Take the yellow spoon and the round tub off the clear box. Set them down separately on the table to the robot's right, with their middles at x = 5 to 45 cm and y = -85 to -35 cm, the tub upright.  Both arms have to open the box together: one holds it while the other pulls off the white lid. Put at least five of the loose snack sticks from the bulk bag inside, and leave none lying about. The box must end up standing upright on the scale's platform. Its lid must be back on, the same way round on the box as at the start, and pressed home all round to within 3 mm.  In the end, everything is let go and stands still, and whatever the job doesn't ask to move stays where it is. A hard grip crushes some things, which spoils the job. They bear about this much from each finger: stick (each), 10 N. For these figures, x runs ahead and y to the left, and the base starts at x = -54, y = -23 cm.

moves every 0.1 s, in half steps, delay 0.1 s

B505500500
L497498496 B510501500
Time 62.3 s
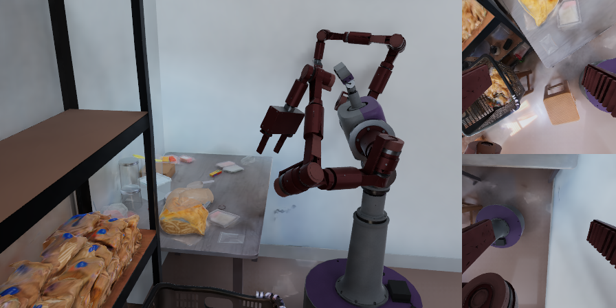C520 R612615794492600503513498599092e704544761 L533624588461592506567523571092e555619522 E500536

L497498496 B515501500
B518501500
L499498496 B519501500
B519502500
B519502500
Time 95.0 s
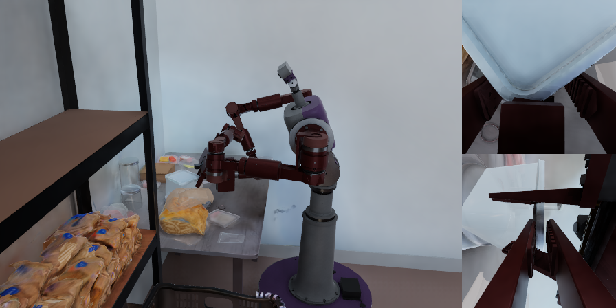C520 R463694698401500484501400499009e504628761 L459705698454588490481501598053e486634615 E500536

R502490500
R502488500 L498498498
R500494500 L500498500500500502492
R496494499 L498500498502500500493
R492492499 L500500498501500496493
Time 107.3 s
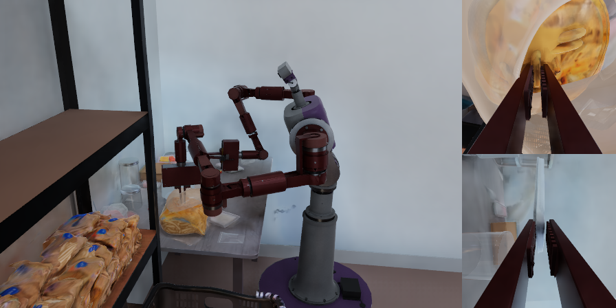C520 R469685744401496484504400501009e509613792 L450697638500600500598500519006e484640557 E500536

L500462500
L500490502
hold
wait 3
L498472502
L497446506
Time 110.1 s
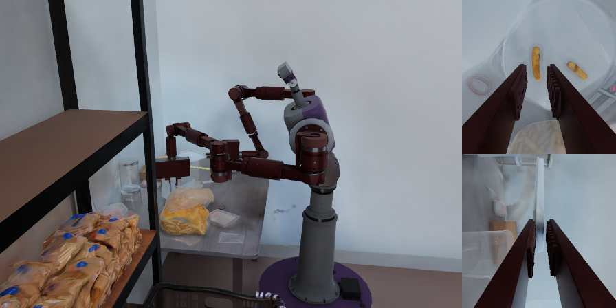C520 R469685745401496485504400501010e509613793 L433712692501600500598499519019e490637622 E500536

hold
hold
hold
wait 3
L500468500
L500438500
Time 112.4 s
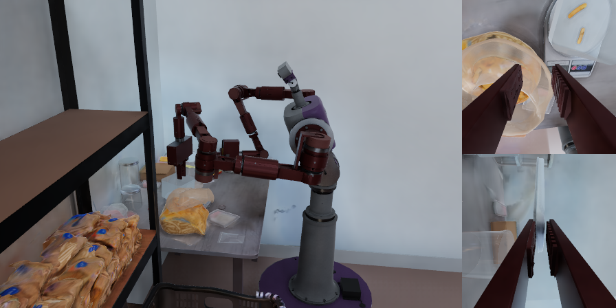C520 R469685745401496484504400501010e509613793 L447681664500600499529500596028e480620582 E500536

L523492450500448500500
L525494450500448500500
L525494450500450500500
L520508457500456500500
L517522463500464500500
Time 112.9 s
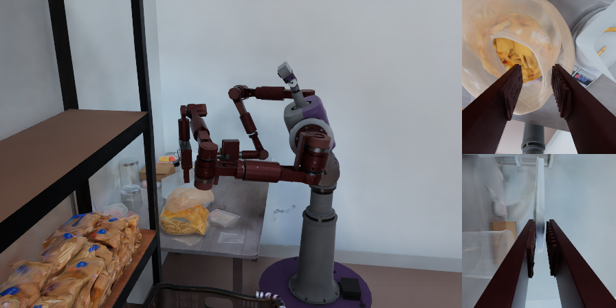C520 R469685745401496484504400501010e509613793 L453680651501600499479501598028e481622568 E500536

L509540480500480500500
L503554493e501540490
L502534498e499528496
L502510500
hold
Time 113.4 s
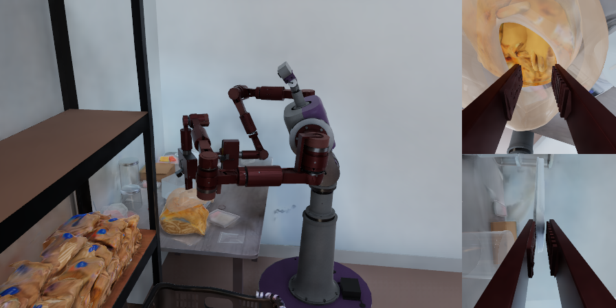C520 R469685745401496484504400501010e509613793 L456689647501600499467501594028e482628563 E500536

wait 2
L502526502
L506552501
L506550501
L502538502
L502532500
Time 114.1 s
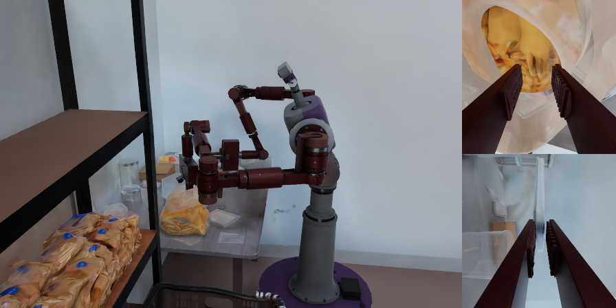C520 R469685745401496484504400501010e509613793 L456697648501600500467500594028e482631562 E500536

L502528500
L500514500500498500483
L500504500500498500483
L500500500500500500494
hold
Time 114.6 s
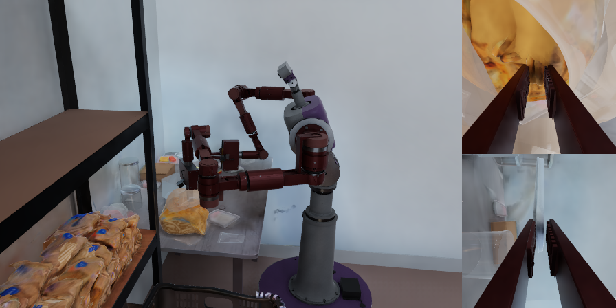C520 R469685745401496484504400501010e509613793 L457702648501600500466501594014e482634562 E500536

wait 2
L500488500
L500476500
L500456500
L500438500
L498462500
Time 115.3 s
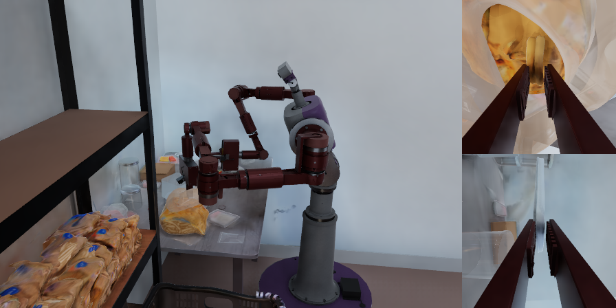C520 R469685745401496484504400501010e509613793 L456695647501600499466501594014e482631562 E500536

L498490502
hold
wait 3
L498470502
L499440504
L480448545
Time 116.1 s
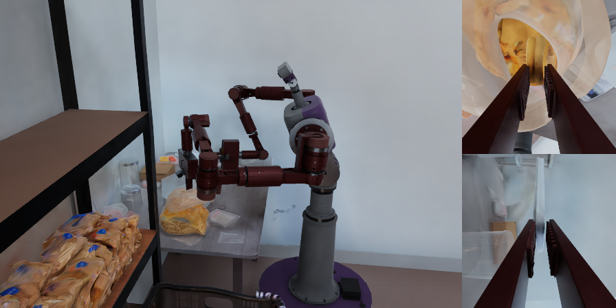C520 R469685745401496484504400501010e509613793 L456688648501600499465501594013e481627565 E500536

L462468584
L456482601
L456494603
L456496603
L455494601
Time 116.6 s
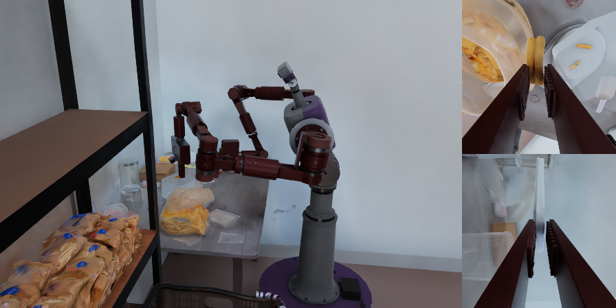C520 R469685744401496484504400501010e509613792 L445681669501600500465501594013e481620588 E500536

L459502601
L457510599
L475552568
L494592531
L499608508
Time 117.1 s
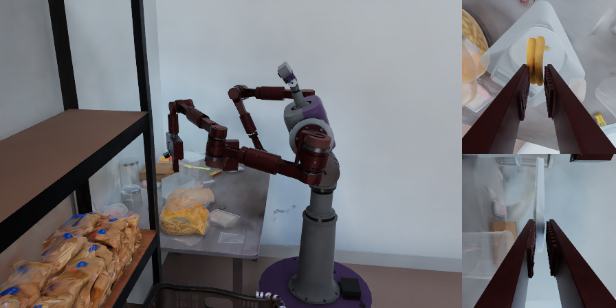C520 R469685745401496484504400501010e509613793 L436688693501600500466500594013e488622619 E500536

L502608500
L502590500
L502572500
L502540500500500500515
L500510498500500500515
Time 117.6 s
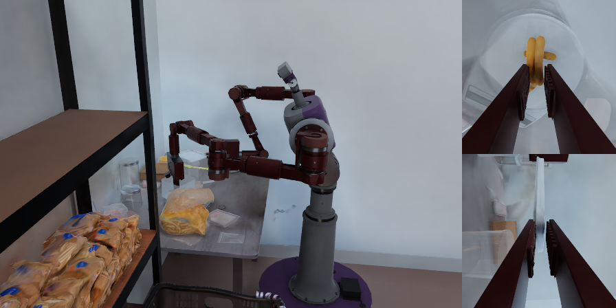C520 R469685745401496485504400501009e509613793 L436711693501600500466500594019e488633620 E500536

hold
hold
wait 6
L500470500
L500442500
L498416500
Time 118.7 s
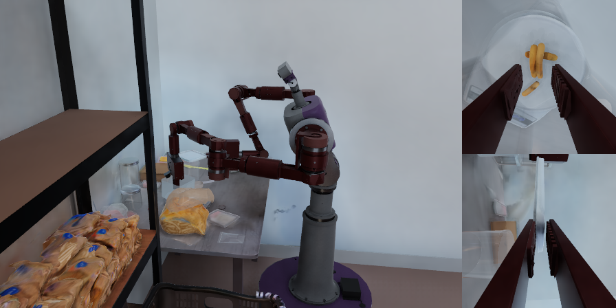C520 R469685745401496485504400501009e509613793 L436708693500600500466501594028e488632619 E500536

L500400500
L505404481500510500500
L512414460500518500500
L522446430500528500489
L525474405500538502489
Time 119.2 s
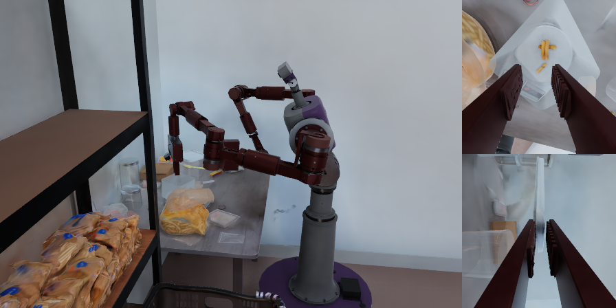C520 R469685745401496485504400501009e509613793 L438685687501600500476501597025e485621611 E500536

L527488397500540500500
L529490397500540500500
L526490397500540500500
L526488397500540500500
L530490401500540500500
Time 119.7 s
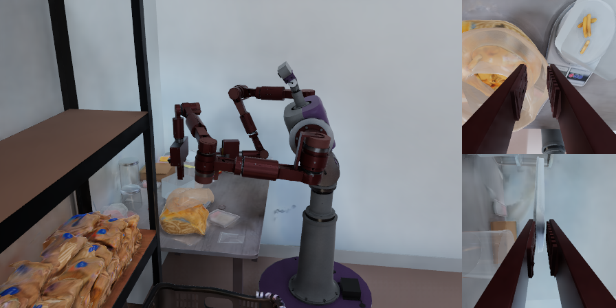C520 R469685745401496485504400501009e509613793 L446681661500600499516501599019e480622580 E500536

L530490399502540500500
L524508416500532500500
L519526433500524500500
L511542464500512500500
L503552490
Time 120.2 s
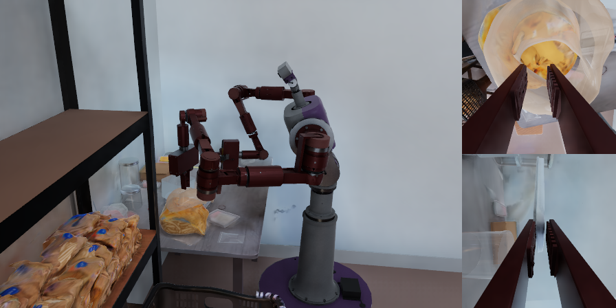C520 R469685745401496484504400501010e509613793 L453683639500600500544500590019e483626557 E500536

L500530500
L500508500
hold
hold
L500526500
L500552502
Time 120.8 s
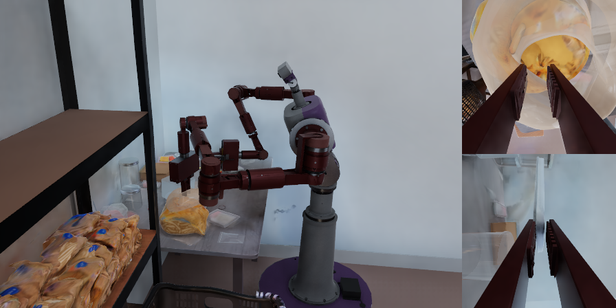C520 R469685744401496484504400501009e509613792 L453690638500600500545500589019e484630555 E500536

L500550502
L500538502
L500530500
L500526500
L500514500500500500489
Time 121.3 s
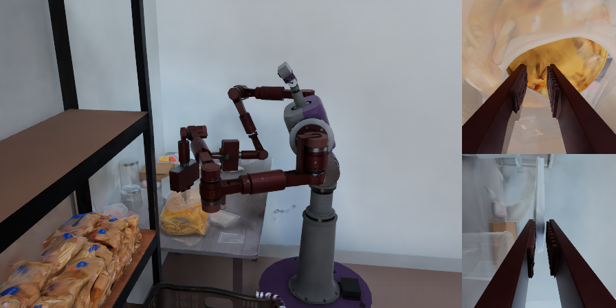C520 R469685744401496484504400501009e509613792 L453700639500600500545500589019e484635555 E500536

L500504500500500498489
hold
hold
hold
hold
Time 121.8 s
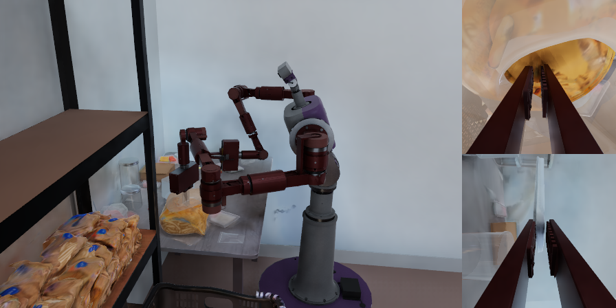C520 R469685744401496484504400501009e509613792 L453701639501600500545500590007e484635555 E500536

L500488500
L500476500
L500456500
L500440500
L498464500
L498492500
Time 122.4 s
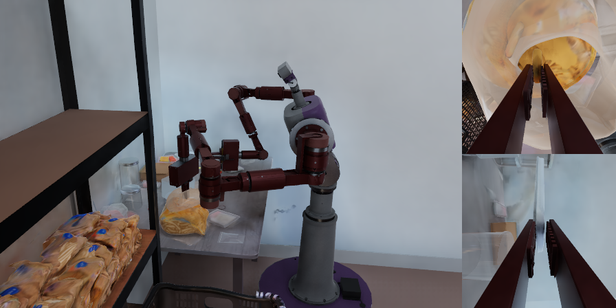C520 R469685744401496484504400501009e509613792 L453692638501600500544500590007e484631555 E500536

hold
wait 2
L501470504
L499438506
L487448548
L474470588
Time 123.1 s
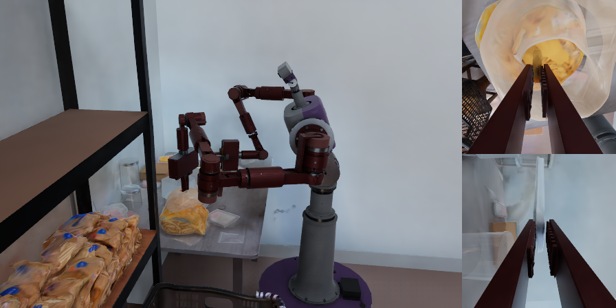C520 R469685744401496484504400501009e509613792 L452684640501600499544500590007e483627559 E500536

L472484605
L472494607
L473494609
L473494611
L473496609
